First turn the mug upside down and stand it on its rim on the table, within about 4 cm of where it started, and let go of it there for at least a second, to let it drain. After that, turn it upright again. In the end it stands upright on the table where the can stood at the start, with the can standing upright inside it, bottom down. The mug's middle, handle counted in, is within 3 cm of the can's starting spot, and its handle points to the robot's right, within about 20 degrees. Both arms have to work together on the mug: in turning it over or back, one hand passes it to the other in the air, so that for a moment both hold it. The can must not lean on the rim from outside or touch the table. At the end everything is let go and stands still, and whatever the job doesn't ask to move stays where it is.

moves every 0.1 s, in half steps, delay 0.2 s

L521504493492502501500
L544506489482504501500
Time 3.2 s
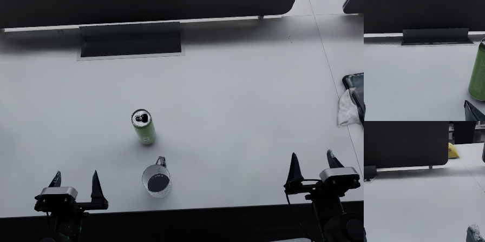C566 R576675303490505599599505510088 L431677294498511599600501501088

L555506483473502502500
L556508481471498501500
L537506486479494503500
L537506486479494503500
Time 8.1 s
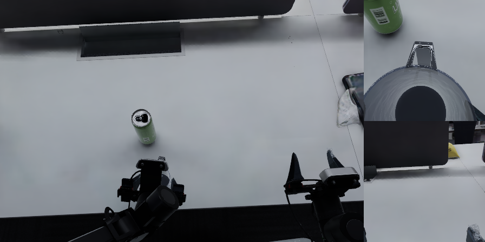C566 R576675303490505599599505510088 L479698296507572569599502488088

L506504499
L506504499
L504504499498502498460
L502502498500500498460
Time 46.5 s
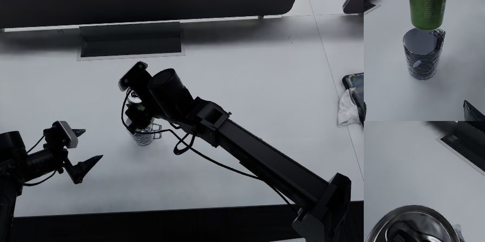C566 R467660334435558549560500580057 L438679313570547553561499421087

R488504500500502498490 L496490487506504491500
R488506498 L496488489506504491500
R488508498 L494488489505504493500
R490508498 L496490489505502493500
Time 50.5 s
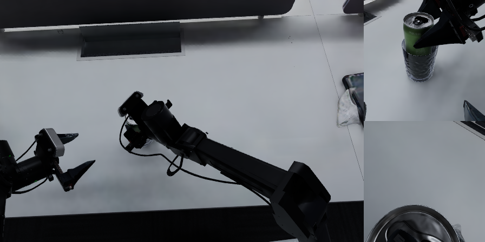C566 R462688332436558550561499579057 L435676309574540554560498420087

hold
hold
hold
R500500500500500500532
R500500500500500500532
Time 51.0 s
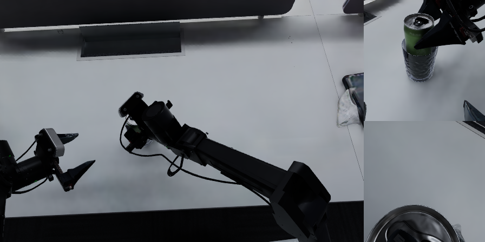C566 R462689332436558550561500579057 L435676309574540554560498420087

R500502498498500500526
R505508497496500497507
R505508497
R504506499
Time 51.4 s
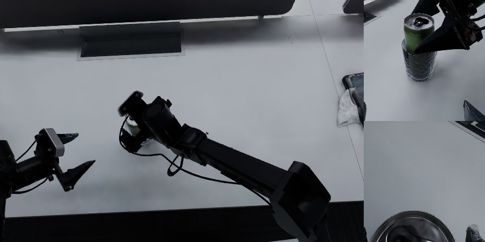C566 R461688333435557550561500579087 L435676309574540554560498420087

R502504498
R516482486
R533460473
R549434461
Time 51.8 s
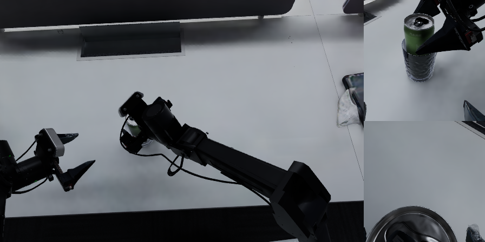C566 R462688332436558550561500579087 L435676309574540554560498420087

R558426453
R554436454
R545450461
R526484476
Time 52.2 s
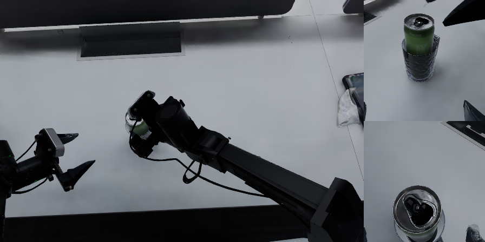C566 R471674325435557550561500579087 L435676309574540554560498420087

R512506490
R503516496
R502512498
R500510500
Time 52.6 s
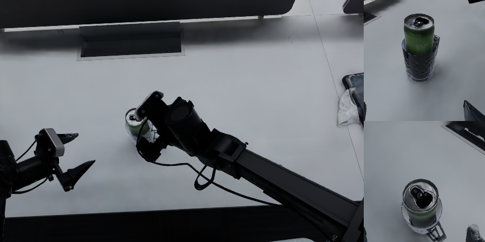C566 R476668321435557550561500580087 L435676309574540554560498420087

R500508500
R500506500
R500506500
R500504500
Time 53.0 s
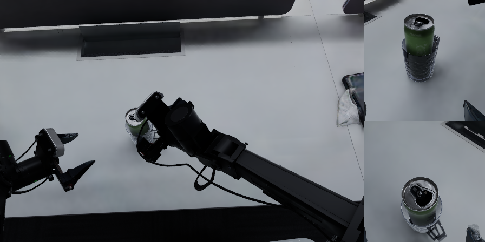C566 R476669321435558550561500579087 L435676309574540554560498420087

hold
hold
hold
hold
